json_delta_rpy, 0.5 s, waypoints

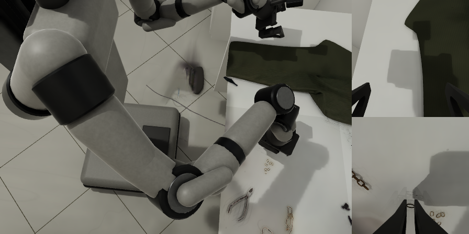R 517 -107 26, 0 0 -100, 90 -44 0, 9. L 552 282 109, 77 14 -63, -1 -97 -23, 90. Base. Camera 271 -321 739, -4 36 -93, 100 10 0

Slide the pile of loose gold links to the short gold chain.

{"right": {"position": {"x": -31.0, "y": 55.4, "z": -8.2}, "rotation": {"roll": 0.6, "pitch": 0.4, "yaw": 0.5}, "grip": 0.03}, "left": {"position": {"x": 0.1, "y": 0.2, "z": -0.1}}}
